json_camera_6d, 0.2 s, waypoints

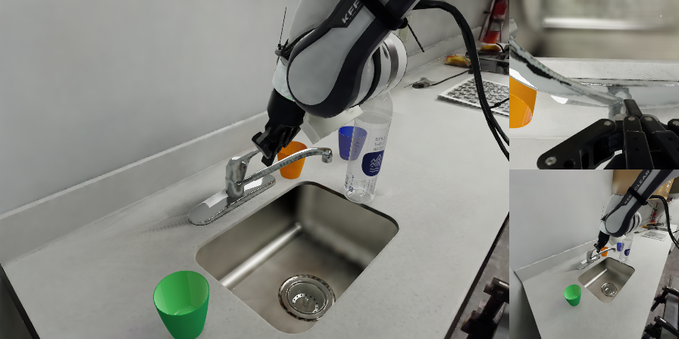R 27 -20 698, -25 68 69, -68 38 -63, 0. Camera 474, 0 -86 -51
{"arm": {"position": [0.027, -0.020, 0.698], "rotation": [0.692, 0.624, -0.363, -0.675, 0.383, -0.630], "gripper": 0.000}}

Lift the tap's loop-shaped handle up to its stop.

{"arm": {"position": [0.008, -0.052, 0.702], "rotation": [0.685, 0.623, -0.377, -0.684, 0.371, -0.628], "gripper": 0.000}}
